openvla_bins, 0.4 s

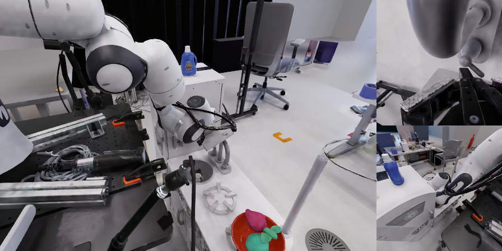R 119 93 1010, 27 53 80, -83 55 -8, 0. Camera 701, 0 -83 -55

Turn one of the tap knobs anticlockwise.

121 130 124 121 125 126 0
